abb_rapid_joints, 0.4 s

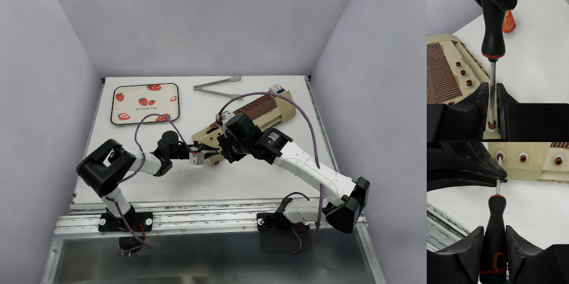R joints 50 70 69 -52 4 11, 200 -82 209, 44 41 -80, 62 -78 -5, 26. L joints -40 97 32 59 49 36, 243 -42 139, 3 -100 -5, -86 1 -52, 7. Camera -189 -6 958, 50 -3 -86, -1 -100 3
T_ROB_R: MoveAbsJ [49.6,70.1,69.3,-51.7,4.4,10.6], vmax, fine, tool0;
T_ROB_R: g_MoveTo 25.7;
T_ROB_L: MoveAbsJ [-39.5,96.7,31.8,59.2,49.0,36.0], vmax, fine, tool0;
T_ROB_L: g_MoveTo 6.6;

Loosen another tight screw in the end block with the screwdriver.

T_ROB_R: MoveAbsJ [57.2,74.8,74.0,-57.3,13.2,-35.4], vmax, fine, tool0;
T_ROB_R: g_MoveTo 0.0;
T_ROB_L: MoveAbsJ [-39.6,96.6,31.6,59.3,49.1,36.1], vmax, fine, tool0;
T_ROB_L: g_MoveTo 4.1;
